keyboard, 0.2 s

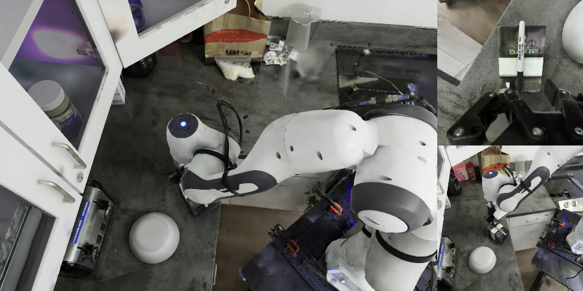R -84 987 384, -1 100 1, -88 0 -48, 46. Camera 1152, 0 89 45, 100 0 0

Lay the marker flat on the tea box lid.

> a4 r15 w8 z25
